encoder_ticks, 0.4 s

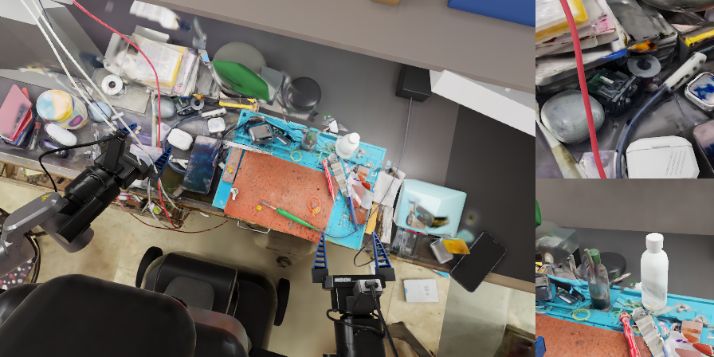R joints 55 -14 -26 -135 64 -39 6, 241 -314 176, 93 25 -27, 25 -97 -2, 101. L joints 13 48 -30 -127 -17 29 37, 362 183 64, 84 -27 -48, -30 -95 2, 101. Camera 233 -138 942, 12 2 -99, 24 -97 1
2672,1889,1750,517,2781,1609,2115,101,2195,2594,1705,598,1853,2382,2472,101

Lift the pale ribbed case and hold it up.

2672,1889,1750,517,2781,1609,2115,101,2122,2600,1630,601,1943,2463,2559,101
